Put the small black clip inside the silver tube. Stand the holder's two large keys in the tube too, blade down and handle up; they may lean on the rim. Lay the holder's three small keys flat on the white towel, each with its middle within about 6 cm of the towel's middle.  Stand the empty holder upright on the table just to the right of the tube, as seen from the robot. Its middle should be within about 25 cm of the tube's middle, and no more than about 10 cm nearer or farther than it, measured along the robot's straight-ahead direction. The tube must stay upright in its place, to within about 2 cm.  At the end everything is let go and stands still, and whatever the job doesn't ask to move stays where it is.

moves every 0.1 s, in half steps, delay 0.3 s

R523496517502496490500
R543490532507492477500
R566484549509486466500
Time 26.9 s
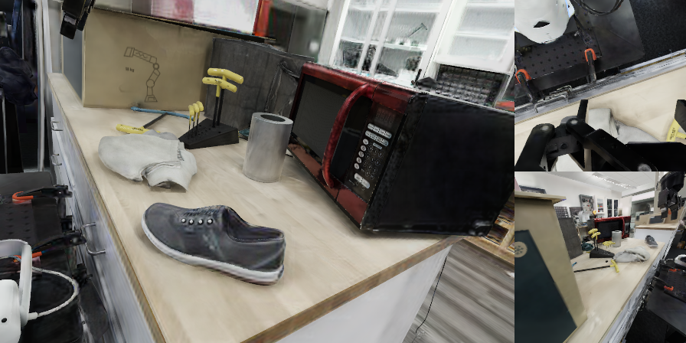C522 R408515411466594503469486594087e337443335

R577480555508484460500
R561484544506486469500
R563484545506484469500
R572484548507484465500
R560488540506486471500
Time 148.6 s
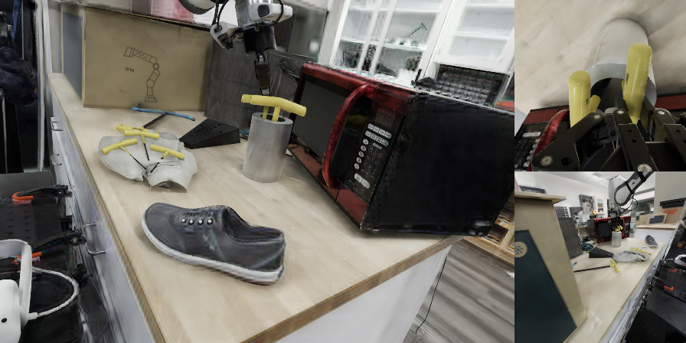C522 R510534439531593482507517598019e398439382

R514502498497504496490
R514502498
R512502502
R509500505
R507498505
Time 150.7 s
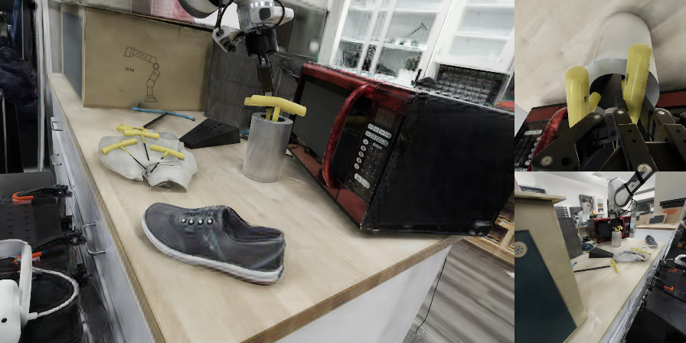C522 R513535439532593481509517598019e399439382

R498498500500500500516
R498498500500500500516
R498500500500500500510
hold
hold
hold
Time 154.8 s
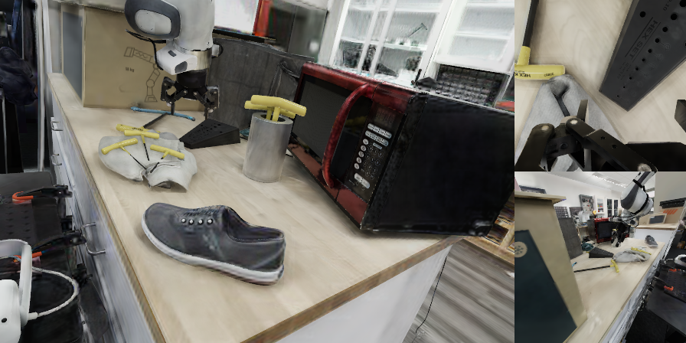C522 R459557463496589546600500508088e385434374

R511526506502554498500
R513524504500548498500
R518524501500544498500
R520522501500540498500
R520520501500540498500
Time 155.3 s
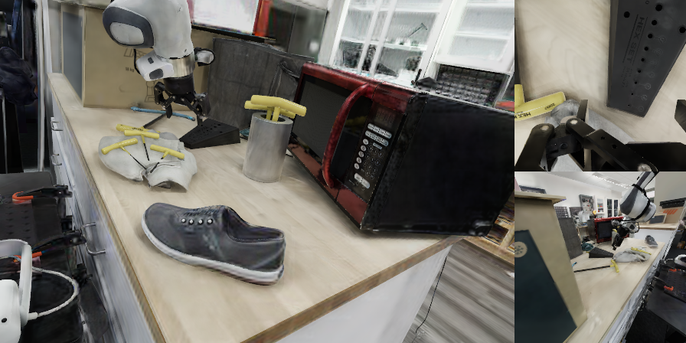C522 R457562465510587549598501478088e384434377

R521518503500536498500
R519512503502528498500
R516508502502520498500
R518502501502514498500
R520500501501512496500
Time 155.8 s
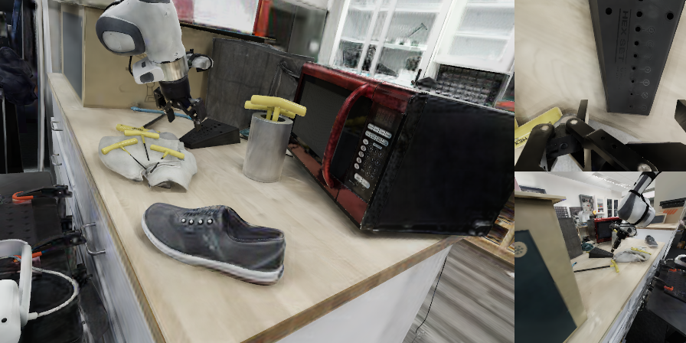C522 R457566466519587545591501459088e386435381

R520498501501510496500
R520498501501510496500
R514500502500508498500
R510502502
R504502501
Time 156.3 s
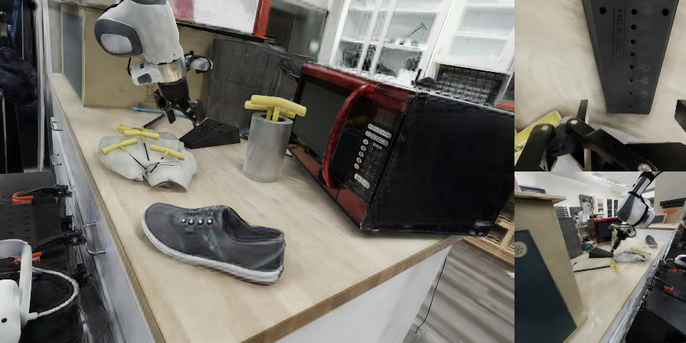C522 R458566466522587545589501455088e386436383

hold
hold
hold
hold
hold
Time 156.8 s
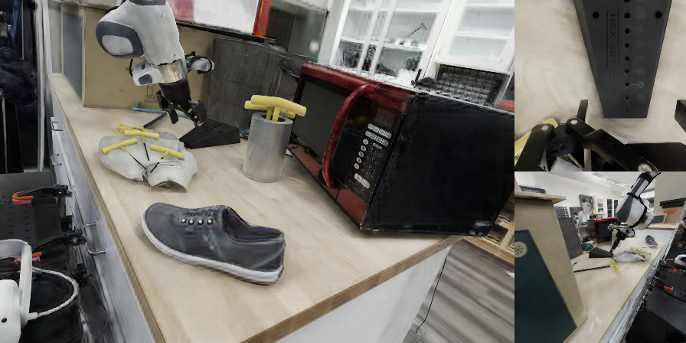C522 R459566467524587544588500452088e387436384

hold
hold
hold
hold
R505518509
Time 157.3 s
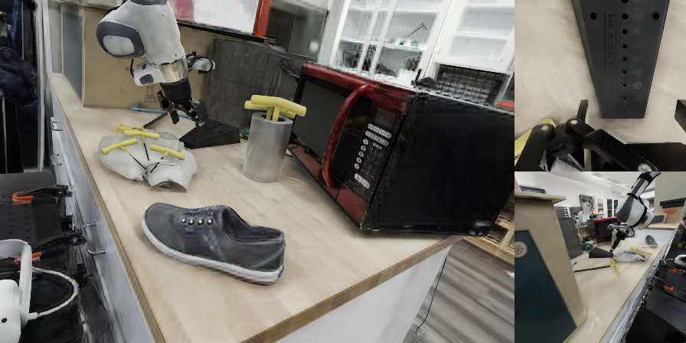C522 R460566466524587544588500452088e387436384

R511532519
R516540524
R519544530
R522542529
R524536527
R523526521
R521520517
R518518515
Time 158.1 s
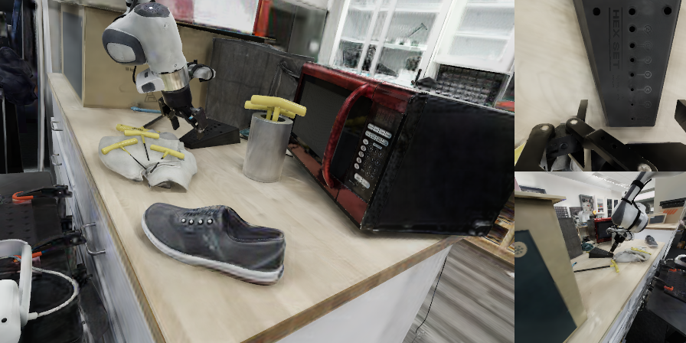C522 R460572469523587544588501452088e390439389

R516518514
R516520514
R516520514
R516516510
R513510508
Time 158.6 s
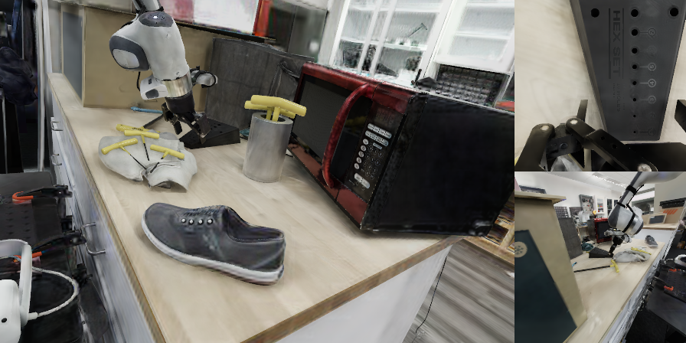C522 R462575472523587543588501452088e393441393

R511506506
R509502505
R509502505
R508502503
R508502503
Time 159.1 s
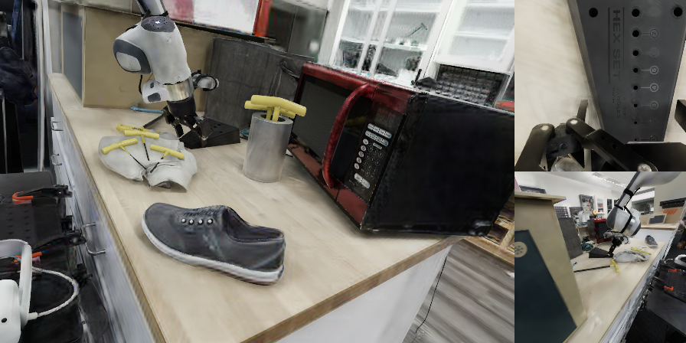C522 R463577473523587543588501452088e395443395

R506504501
R504502501
hold
hold
hold
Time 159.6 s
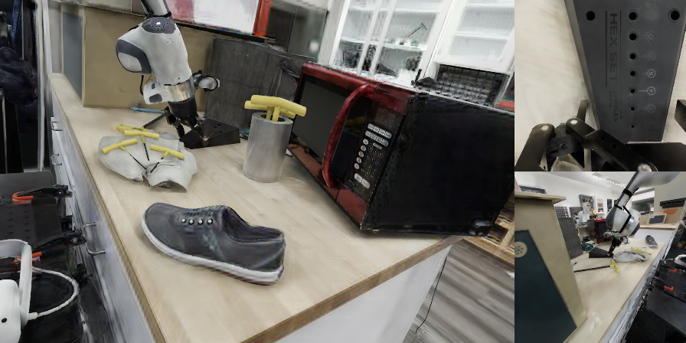C522 R464578473523587544588501452088e396443395

hold
R498500498500498500460
R498500498500498500460
R498500498500500500460
R498500498500500500460
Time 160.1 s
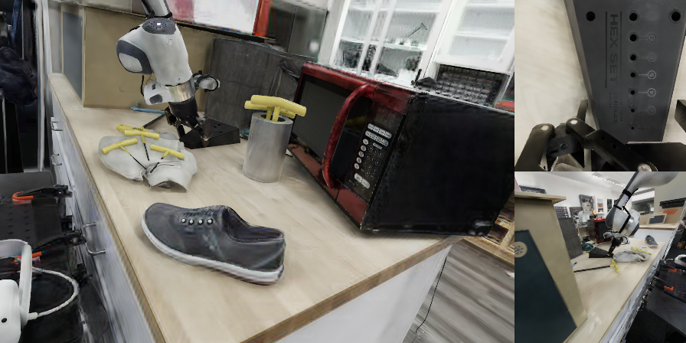C522 R464578473523587544588500453087e396444395

R498500498500500500460
R498500498500500500460
R500500498
R500500498
R500500498
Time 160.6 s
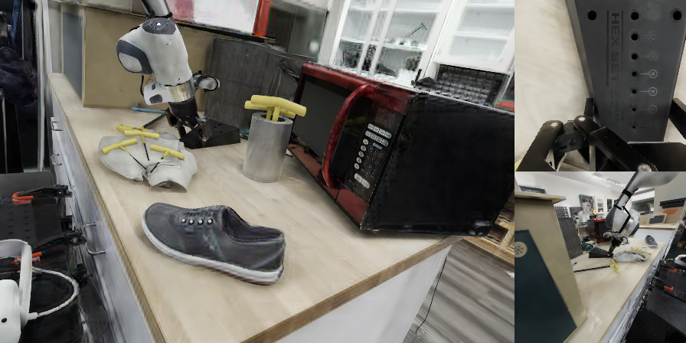C522 R464578473523587544588500453077e396444395

R500500498
R500500498
R500500498
R500500498
R500500498
R498464498
R497430496
R487396468500498502490
R467370440503494504490
R449382417505492507490
R441404400505490507490
